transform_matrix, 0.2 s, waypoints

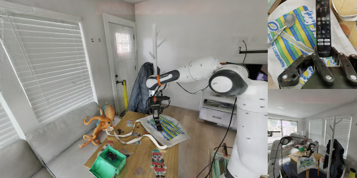R 506 -116 78, -22 36 -91, 83 55 2, 37. Camera 256 576 618, 50 -78 -36, -85 -52 -6
matrix: -0.505 0.835 -0.219 0.506 0.752 0.550 0.363 -0.116 0.423 0.019 -0.906 0.078; gripper: 0.037

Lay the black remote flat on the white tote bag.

matrix: -0.457 0.859 -0.232 0.492 0.757 0.513 0.405 -0.142 0.467 0.009 -0.884 0.053; gripper: 0.000
